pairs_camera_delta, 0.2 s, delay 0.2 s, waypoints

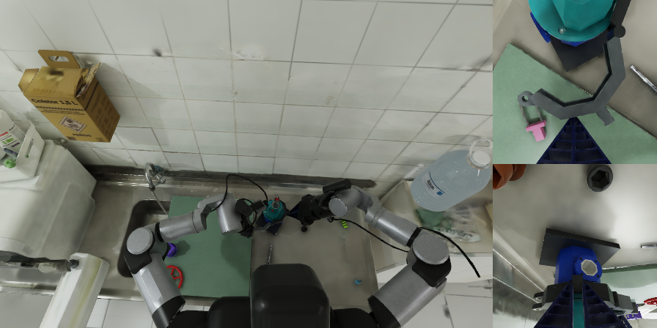R 185 208 1110, -47 33 82, -22 86 -47, 12. L 2 250 1083, 26 33 91, 52 74 -42, 0. Camera 1170, -1 -48 -88

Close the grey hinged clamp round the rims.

R: position x=-3 y=-1 z=+0 rotation rx=+0.3 ry=-0.3 rz=+0.1 grip=-12 | L: position x=+5 y=-24 z=+11 rotation rx=-0.1 ry=+0.2 rz=-0.6
